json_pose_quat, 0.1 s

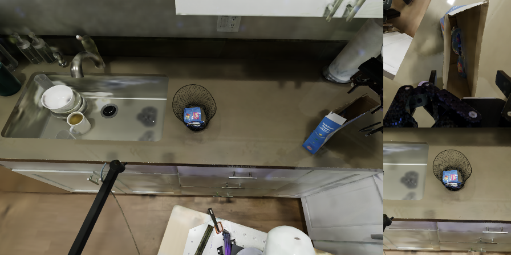R 574 -187 258, -3 -1 -100, 71 71 -2, 88. Camera 41 236 813, 45 14 -88, 29 -96 0
{"arm": {"position": [0.574, -0.187, 0.258], "rotation": [0.011, -0.382, -0.924, 0.007], "gripper": 0.088}}

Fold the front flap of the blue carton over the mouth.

{"arm": {"position": [0.563, -0.182, 0.231], "rotation": [0.005, -0.394, -0.919, 0.009]}}
